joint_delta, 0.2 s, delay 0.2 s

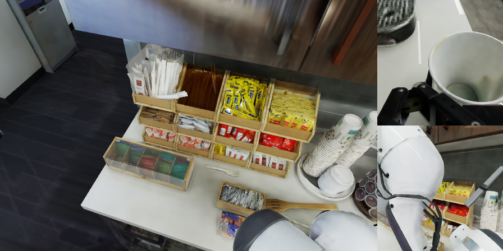R joints -18 39 -27 -108 -88 149 -42, 457 -549 71, -6 -84 -53, -100 7 0, 82. Camera 128 22 947, 60 22 -77, 35 -94 1

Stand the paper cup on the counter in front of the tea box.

R505443496475522491449501
